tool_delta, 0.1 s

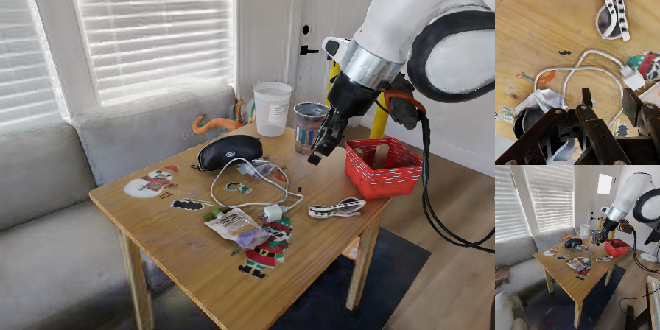R 138 309 550, -29 94 18, -30 9 -95, 37. Camera 445, 1 52 85, 100 -1 0

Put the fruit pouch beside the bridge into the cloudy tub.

R481539514509490520507
